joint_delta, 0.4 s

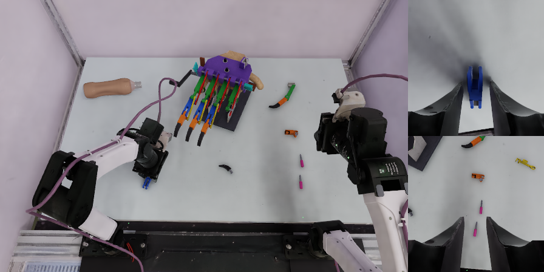R joints 5 47 61 -49 0 0, 242 -284 268, 83 7 -55, 9 -100 0, 28. L joints -22 88 45 -36 -1 -1, 225 218 16, 19 -6 -98, -36 -93 -1, 33. Camera -174 18 958, 51 2 -86, 2 -100 -1

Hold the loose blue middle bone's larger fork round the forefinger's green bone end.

R500500500500500500501 L503508498506503504467
